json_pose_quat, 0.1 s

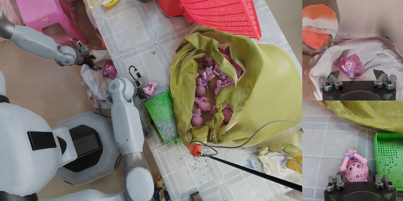R 510 100 38, 37 5 -93, 8 -100 -3, 60. L 307 441 -187, 37 6 -93, 16 -99 1, 84. Camera 441 -126 1054, 7 16 -98, 92 -39 0
{"right": {"position": [0.510, 0.100, 0.038], "rotation": [0.021, -0.981, -0.036, -0.191], "gripper": 0.060}, "left": {"position": [0.307, 0.441, -0.187], "rotation": [0.013, -0.978, -0.079, -0.193], "gripper": 0.084}}

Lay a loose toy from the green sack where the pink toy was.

{"right": {"position": [0.509, 0.102, 0.038], "rotation": [0.022, -0.981, -0.037, -0.190], "gripper": 0.052}, "left": {"position": [0.307, 0.441, -0.186], "gripper": 0.085}}
